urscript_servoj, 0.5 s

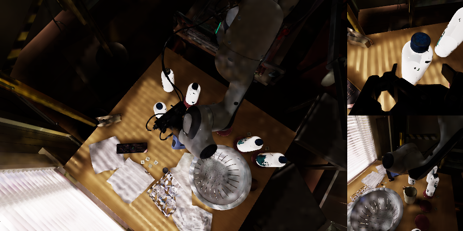R joints 23 38 -13 -105 -38 112 -38, 552 -49 159, -21 -71 -67, -96 28 1, 88. Camera 707 116 1009, -19 -14 -97, -56 83 -1
servoj([0.4007, 0.6684, -0.2300, -1.8343, -0.6547, 1.9603, -0.6649])
rq_move(2)

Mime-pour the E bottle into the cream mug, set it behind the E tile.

servoj([0.3657, 0.6646, -0.2634, -1.9148, -0.7151, 2.0779, -0.6510])
rq_move(116)
